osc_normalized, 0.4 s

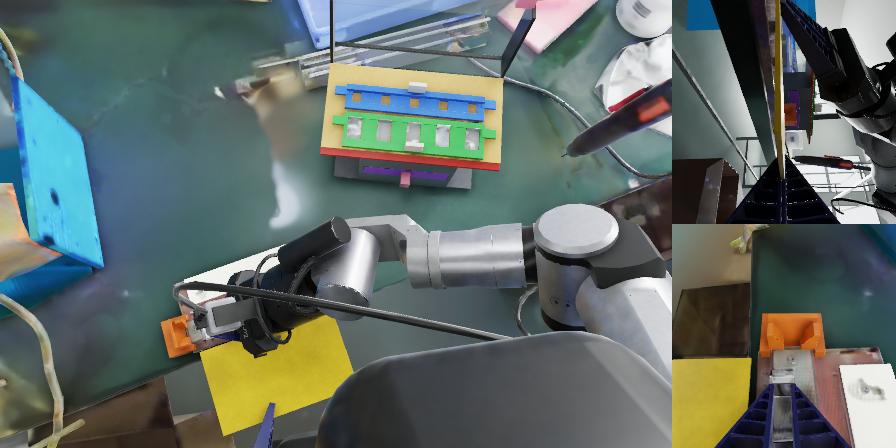R 234 211 33, -14 79 -60, 98 18 0, 15. L 104 143 22, 94 -33 0, 0 0 100, 3. Camera 152 36 919, 24 -4 -97, -15 -99 0

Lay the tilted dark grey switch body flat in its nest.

[0.000, 0.013, 0.010, 0.134, 0.018, 0.018, 0.79, 0.000, 0.000, 0.000, 0.000, 0.000, 0.000, 1.00]
